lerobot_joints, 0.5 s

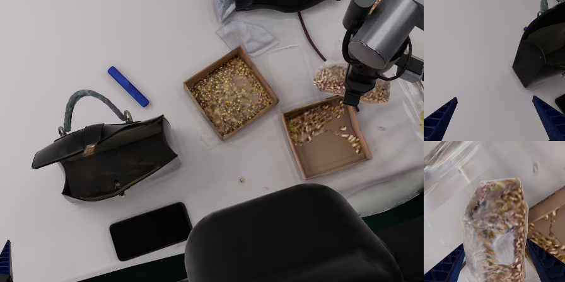R joints -36 -68 37 -101 -67 86 69, 330 -350 67, -7 -12 -99, -84 55 -1, 81. L joints 53 43 43 -125 109 49 146, 240 408 198, 74 -33 -59, -40 -92 2, 103. Camera 140 18 1096, 15 -5 -99, -32 -95 0
{"right_j1.pos": -36.1, "right_j2.pos": -67.7, "right_j3.pos": 36.8, "right_j4.pos": -101.0, "right_j5.pos": -66.5, "right_j6.pos": 86.5, "right_j7.pos": 68.6, "right_grip.pos": 78, "left_j1.pos": 52.7, "left_j2.pos": 43.0, "left_j3.pos": 43.3, "left_j4.pos": -125.1, "left_j5.pos": 109.0, "left_j6.pos": 48.7, "left_j7.pos": 146.1, "left_grip.pos": 100}

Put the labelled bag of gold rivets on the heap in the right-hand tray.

{"right_j1.pos": -24.5, "right_j2.pos": -68.7, "right_j3.pos": 31.8, "right_j4.pos": -125.2, "right_j5.pos": -62.7, "right_j6.pos": 88.0, "right_j7.pos": 94.1, "right_grip.pos": 38, "left_j1.pos": 52.7, "left_j2.pos": 43.0, "left_j3.pos": 43.3, "left_j4.pos": -125.1, "left_j5.pos": 109.0, "left_j6.pos": 48.7, "left_j7.pos": 146.1, "left_grip.pos": 100}
